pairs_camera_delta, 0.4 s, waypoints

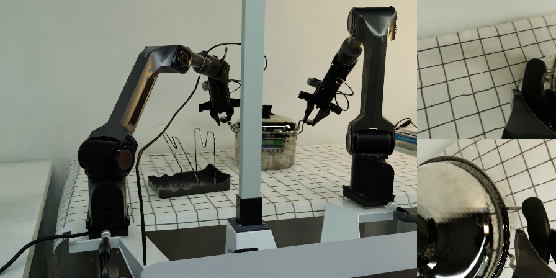R 336 -63 1258, -34 77 53, 92 38 3, 24. L 50 -62 1270, 13 65 75, 99 -11 -8, 25. Camera 326, 1 -98 -19

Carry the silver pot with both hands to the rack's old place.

R: rotation rx=-0.2 ry=+0.3 rz=-1.0 grip=+20 | L: position x=+0 y=+2 z=-2 rotation rx=-0.4 ry=-0.3 rz=+0.4 grip=+19
